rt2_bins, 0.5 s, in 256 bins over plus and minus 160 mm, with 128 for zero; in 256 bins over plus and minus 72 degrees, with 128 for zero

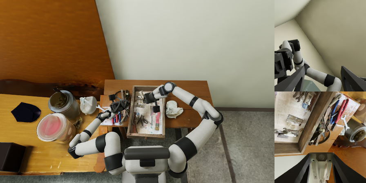R 413 -22 309, 14 47 -87, -38 84 39, 32. L 381 137 369, 7 -54 84, -49 71 50, 53. Camera -106 23 1278, 53 1 -85, -2 -100 -3

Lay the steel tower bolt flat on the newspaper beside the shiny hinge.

0 155 116 25 103 125 97 255 128 131 129 128 128 128 100
